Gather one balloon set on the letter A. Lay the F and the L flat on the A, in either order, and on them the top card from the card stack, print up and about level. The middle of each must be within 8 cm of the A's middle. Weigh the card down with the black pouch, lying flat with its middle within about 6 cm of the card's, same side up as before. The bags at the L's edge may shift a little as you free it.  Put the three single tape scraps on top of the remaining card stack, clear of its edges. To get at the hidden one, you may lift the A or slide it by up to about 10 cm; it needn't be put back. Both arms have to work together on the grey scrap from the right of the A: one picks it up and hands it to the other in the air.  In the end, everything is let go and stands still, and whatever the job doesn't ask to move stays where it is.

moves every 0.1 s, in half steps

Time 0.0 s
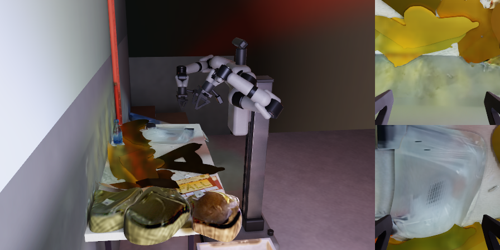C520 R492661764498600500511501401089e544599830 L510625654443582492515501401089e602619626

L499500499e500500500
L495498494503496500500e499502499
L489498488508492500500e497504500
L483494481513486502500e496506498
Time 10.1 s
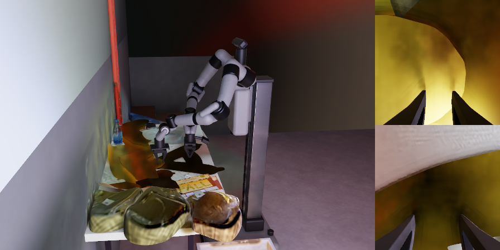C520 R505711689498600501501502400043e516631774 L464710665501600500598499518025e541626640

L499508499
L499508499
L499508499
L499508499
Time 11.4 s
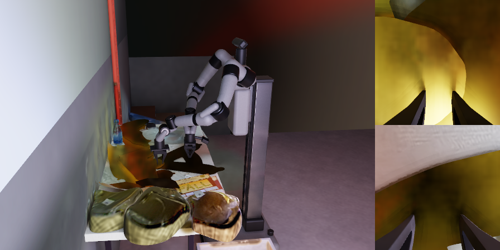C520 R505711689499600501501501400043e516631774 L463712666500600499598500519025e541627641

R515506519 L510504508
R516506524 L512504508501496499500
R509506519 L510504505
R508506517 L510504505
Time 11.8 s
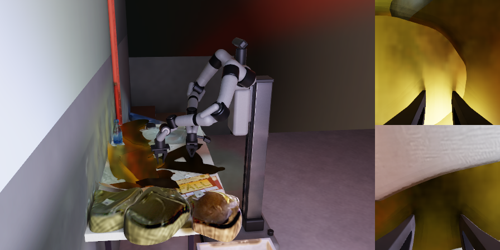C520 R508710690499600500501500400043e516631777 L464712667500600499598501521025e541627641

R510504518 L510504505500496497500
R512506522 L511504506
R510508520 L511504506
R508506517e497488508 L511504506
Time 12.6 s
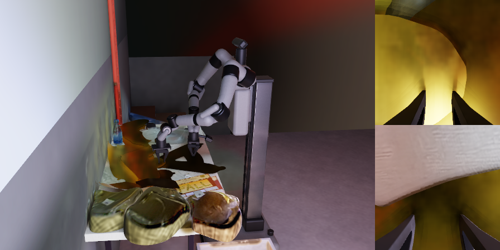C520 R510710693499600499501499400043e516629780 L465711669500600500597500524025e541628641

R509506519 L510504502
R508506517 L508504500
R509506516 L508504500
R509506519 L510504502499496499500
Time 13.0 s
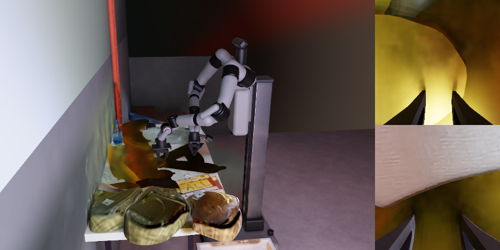C520 R511710695499600499501499400043e517628781 L466711669500600500597501525025e542628641

R509506519 L511504503
R509506519 L508504503
R506506516 L507504502
R504506513 L504504502
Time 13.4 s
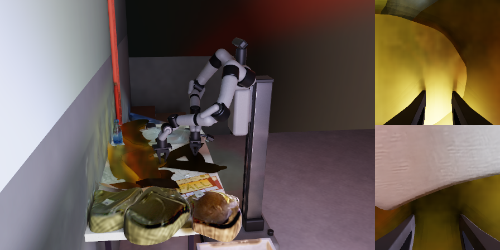C520 R513710696500600500501500400043e517628782 L466712669500600499597501526025e542628641

R502506511 L506504500
R502506511 L506502500
R504506510 L504502502
R502506511 L504502502
R500506508 L503502500
R500504508
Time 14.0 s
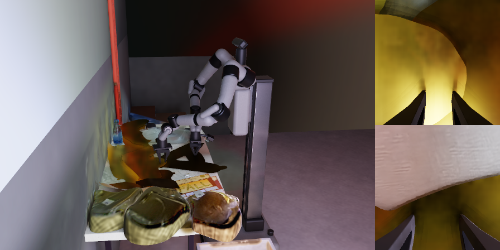C520 R513710696499600500501500400043e517628782 L466712670500600499597500526025e542628641

R498504507
R500504506
R500492506501500501506 L503496500501500499516
R500480506501500501506 L503490500501500499516
R498472504501500501505 L499486499500500500509
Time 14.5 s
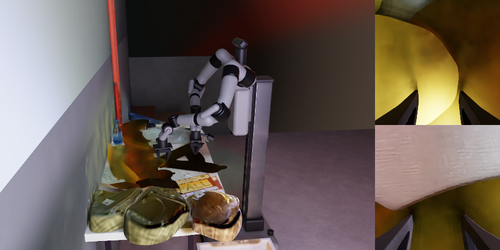C520 R513709698498600501501501400048e517627784 L467711670500600500596500526039e542628640

R496464498 L496482496
R499460493 L497480497
R496462493 L495476497
R495464494 L492474497
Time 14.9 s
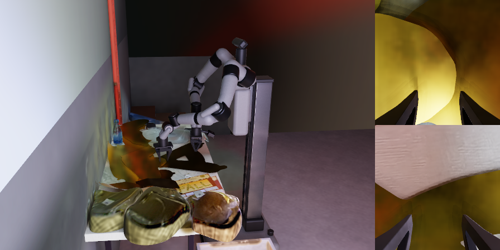C520 R514704699498600502502502400049e516624785 L468709670501600500596499526040e542627640

R495462494 L492476497
R493462493499502499506e487472498 L493478498499500501515
R493466493499502499506e486470496 L494480500499500501516
R491468490 L493480498499500501509
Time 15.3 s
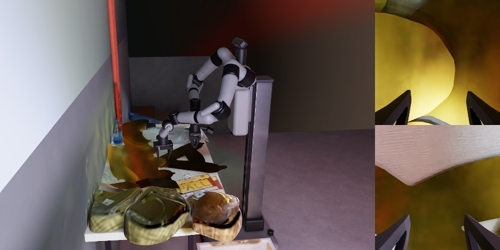C520 R512699699499600502501502400053e514620785 L468707670501600500596499527054e542625639

R503472489 L492480497
R503474492 L492482497
R499476493 L493482498
R497478494e490476495 L496484498
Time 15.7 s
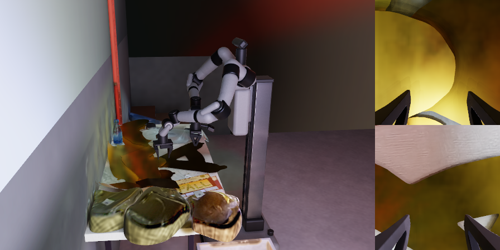C520 R513696699499600502501502400053e514618786 L468705670501600499596500527055e542624639

R499478493e489474494 L495484497
R496478490 L493486498
R501480489 L493486498
R502480487 L494486500
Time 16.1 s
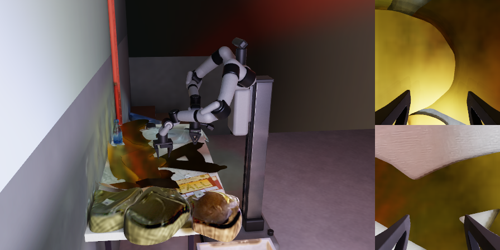C520 R512693699499600502501502400053e513615785 L468705670501600499596500527055e542624638

R502480487 L494484500
R499480490 L493484498
R499480490e492476494 L493484498
R498480491e490474492 L493486498
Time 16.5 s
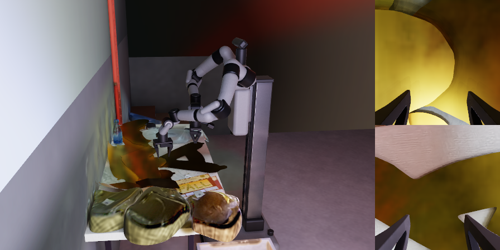C520 R512691699499600502501502400053e512613785 L468704670501600499596500527055e542623638

R499480490 L493486498
R503482489 L493486498
R503482489 L495484497
R503482489 L496486498
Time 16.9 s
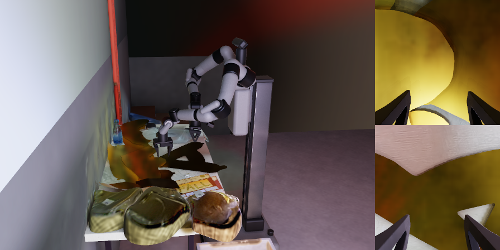C520 R512690699499600502501502400053e512611785 L468703670501600499596500527055e542623638

R501486489 L493488498
R502488490e496488493 L494490500
R500490492e496488493 L493490498
R499490490 L493490498
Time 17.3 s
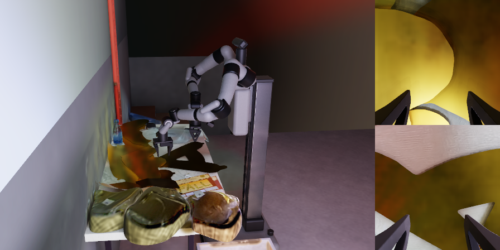C520 R512689699499600502501502400053e511609785 L468702670501600499596500527055e542622638

R503492489 L494492500
R502494490 L494494500
R502496493 L497496500
R500496494
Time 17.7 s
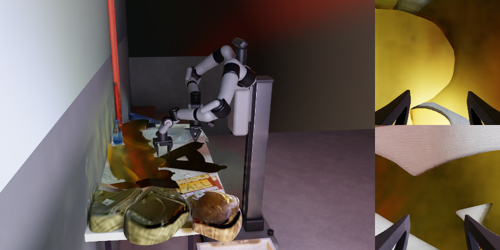C520 R513689699499600502501502400053e511609785 L467702670501600499596500527055e542622638

hold
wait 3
R496510496500500500496
R495522491
R496530490
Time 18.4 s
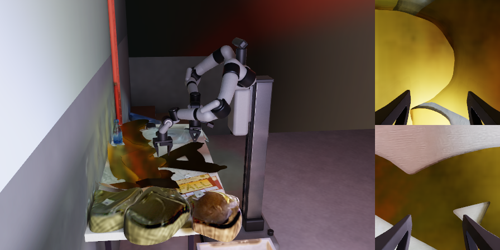C520 R512690697499600501500501400050e511610783 L467702670501600499596500526055e542622638

R500532492
R499530490
R500530492
R502530493
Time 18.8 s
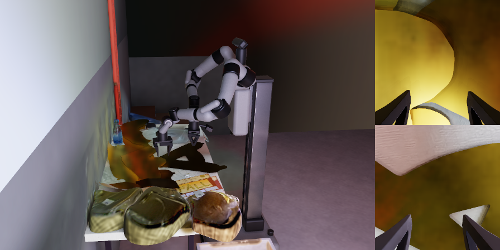C520 R510695695499600501499501400050e511613781 L467702670501600499596500526055e542622638

R506522497
R504522499501496501495
R503522497501496501495
R503524497
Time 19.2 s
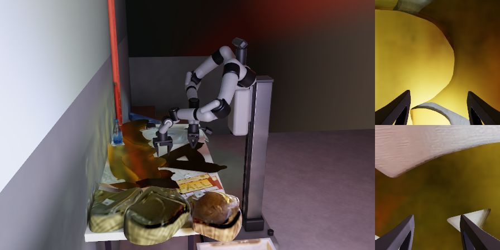C520 R510698693498600501500501400045e511615779 L467702670501600499596500526055e542622638

R506522497
R504520499
R504518499
R504518499
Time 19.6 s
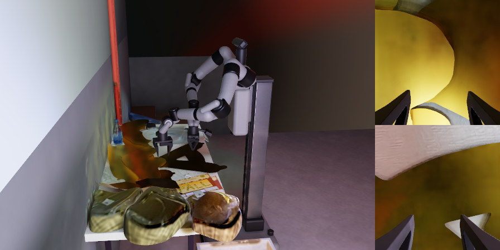C520 R509701693499600501500501400045e511617777 L467702670501600499596500526055e542622638

R504516499
R506516500
R504516502
R506516500
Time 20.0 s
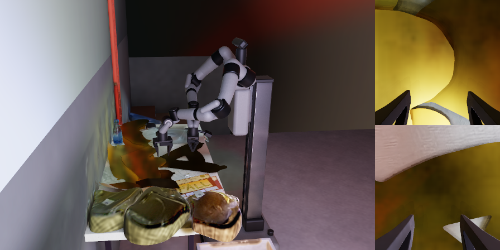C520 R509702692499600501500501400045e511618776 L467702670501600499596500526055e542622638

R506516500
R506516500
R506516500
R506516500
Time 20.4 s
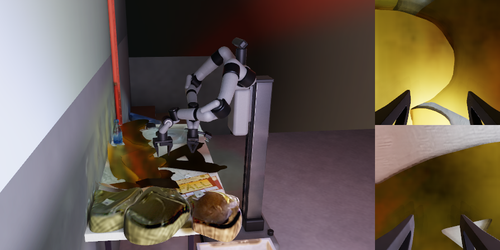C520 R509704691499600501500501400045e512619775 L467702670501600499596500526055e542622638

R506516500
R503518500
R504514502
R507510502
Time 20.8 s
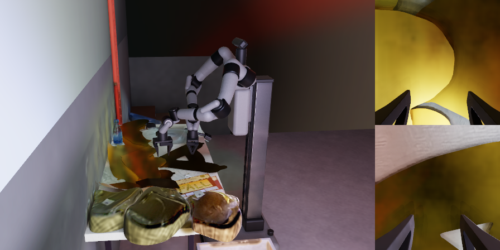C520 R508706691499600501500501400045e512620775 L467702670501600499596500526055e542622638

R507506502
R507506502
R505506503
R505506503
R505506503
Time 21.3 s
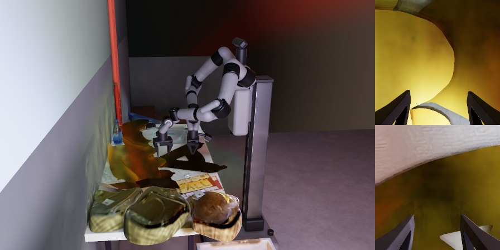C520 R509706691499600501501501400045e512620775 L467702670501600499596500526055e542622638

R503504503
hold
hold
R499504501
R500508500
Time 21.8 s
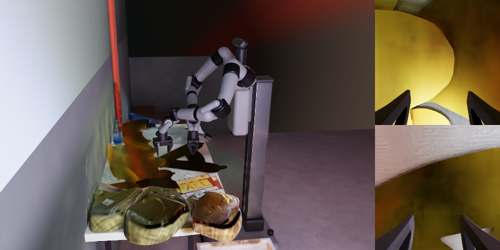C520 R509707691498600501501502400045e512621775 L467702670501600499596500526055e542622638

R500510500
R501510499
R501506499
R501504499
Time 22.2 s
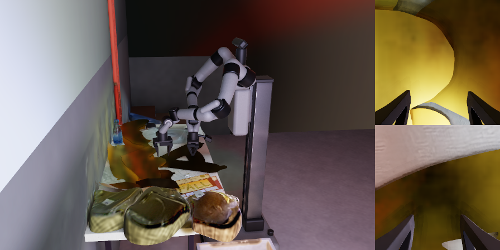C520 R509709691499600502501502400045e512621774 L467702670501600499596500526055e542622638

R501504499
R500504497
R501506499
R500504497
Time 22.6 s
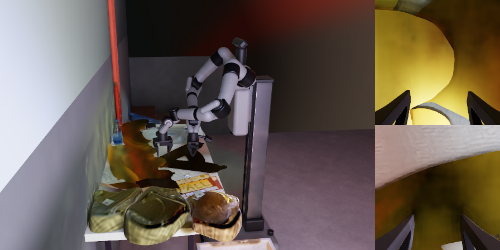C520 R509710691499600502501502400045e512622774 L467702670501600499596500526055e542622638

R501506499
R501506499
R501506499
R501506499
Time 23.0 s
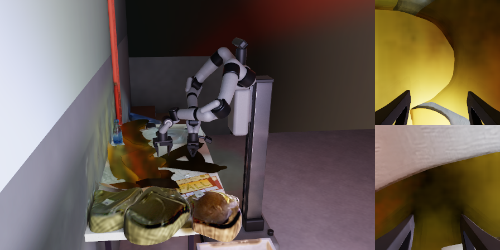C520 R509711691498600502501502400045e513622774 L467702670501600499596500526055e542622638

R500500500
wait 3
R501504499
R501506499
R505506506
R509506510
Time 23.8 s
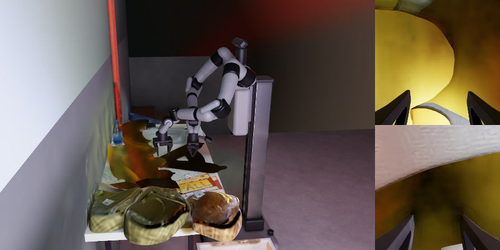C520 R509711691498600501501501400045e513622774 L467702670501600499596500526055e542622638

R519506515
R526508523
R528508528
R524506530
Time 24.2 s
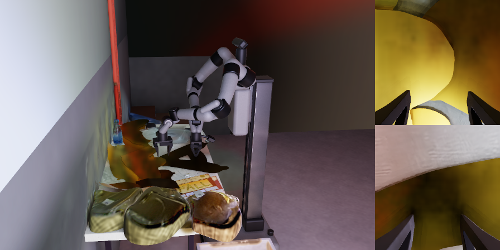C520 R514710693499600499502499400045e513622776 L467702670501600499596500526055e542622638

R515506529
R513506526
R505496520
R501486516
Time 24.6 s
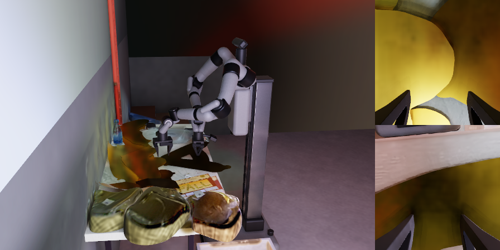C520 R517710695499600499502500400045e513621779 L467702670501600499596500526055e542622638

R497454511504502502505
R494424508504502502505
R496400504503502500509
R487390506503504500507
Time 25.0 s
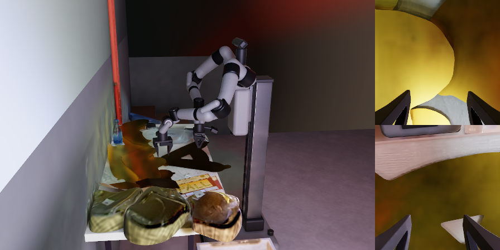C520 R518695696499600500503500400052e512615782 L467702670501600499596500526055e542622638

R484430506
R487478506
R494502511
R498502510
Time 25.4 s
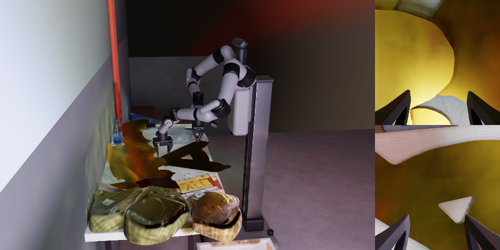C520 R516689695498600499503499400054e511610783 L467702670501600499596500526055e542622638

R500500508
R500500508
R500500506
hold
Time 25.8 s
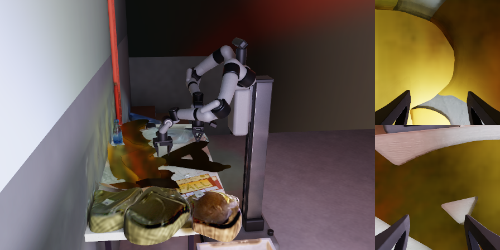C520 R516689696499600501502501400054e511610783 L467702670501600499596500526055e542622638

hold
hold
L491502484500496500500e500502500
L472502442499488501500e501504499
L453504381497476503500e500506497
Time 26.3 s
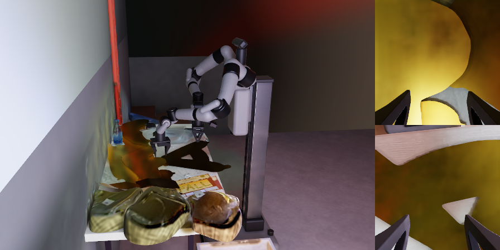C520 R516689697499600501502501400054e511610783 L462700662499600499595501532055e542622637

L455510336496466501500e502508496
L476518315499462499500e503510495
L501522319503462497500e504510496
L526526337504464496500e506510495
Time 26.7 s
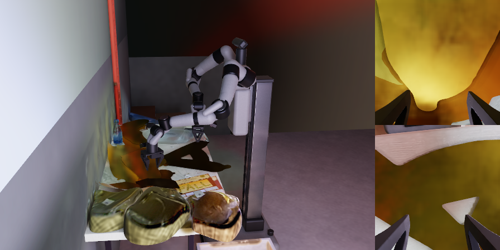C520 R516689697499600501502501400054e511610783 L457701624498600498583503556055e542623636

L538528377506472495500e506510497
L532522428503484495500e503508500
L517514477502494496500e501506501
L504508502
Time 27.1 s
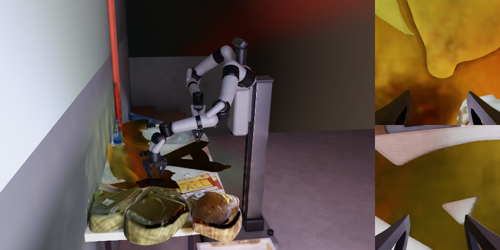C520 R516689697499600501502501400054e511610783 L462704610501600499576500565055e543624636

L500506506
L500506503
L500506503
L501506501
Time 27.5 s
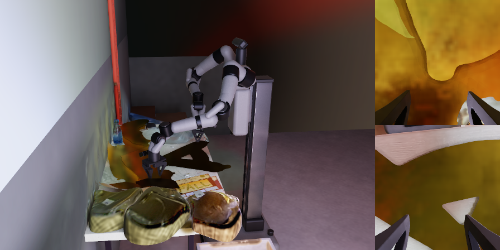C520 R516689697499600501502501400054e511610783 L462704611501600499576500565055e543624636

L503504500
L501504501
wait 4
L501504501
L500508503
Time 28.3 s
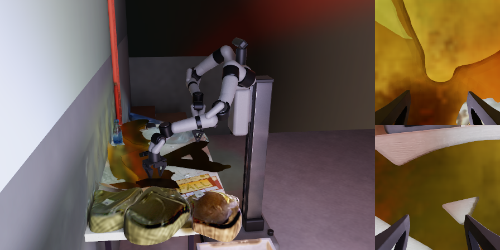C520 R516689697499600501502501400054e511610783 L462705611501600500576499565055e542624636

L498512504
L497508505
L496508504
L496508504
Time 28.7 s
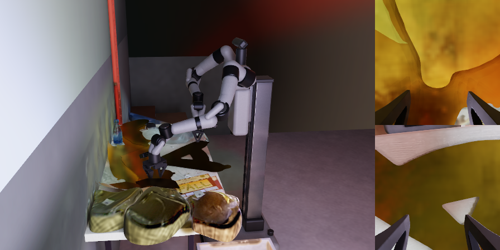C520 R516689697499600501502501400054e511610783 L462707612502600501576498565055e542625637

L496510504
L496506501
L496506498
L493508498
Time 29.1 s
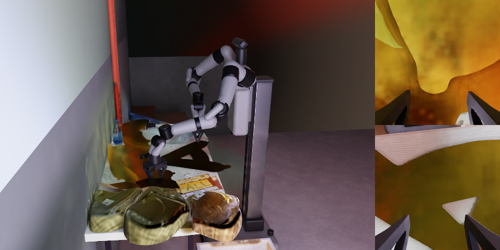C520 R516689697499600501502501400054e511610783 L462708613502600501576498565055e541626638

L494510500
L494506503
L493506498
L495508497
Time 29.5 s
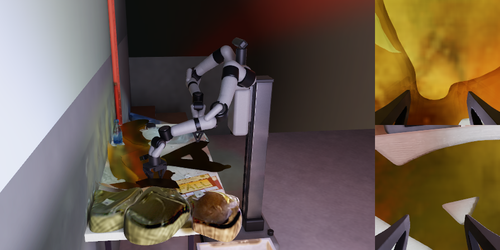C520 R516689697499600501502501400054e511610783 L462710613502600501576498565055e541627639

L495506497
L493504498
L495504497
L495504497
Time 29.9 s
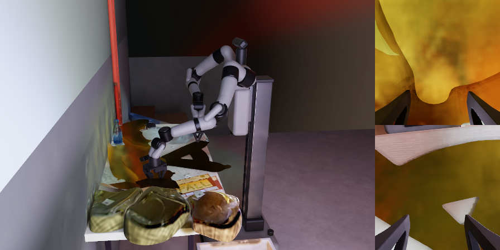C520 R516689697499600501502501400054e511610783 L462712613502600501576498565055e540627640

L495504497
L495506497
L500500500500500500500
L500500500
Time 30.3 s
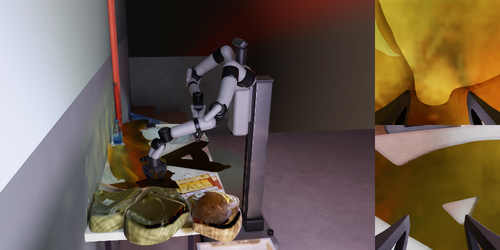C520 R516689697499600501502501400054e511610783 L462712613502600501576498565055e540627640

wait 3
L499502499
L499502499499500501465
L500502500500500500465
L500502500500500500478
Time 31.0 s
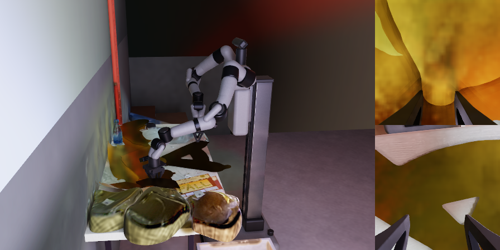C520 R516689697499600501502501400054e511610783 L462712613502600501576498565030e540627640

L500500500500500500491
L500500500500500500491
L500500500500500500491
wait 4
L503476506501506504490
L508450512504512510490
L515460514503522506490
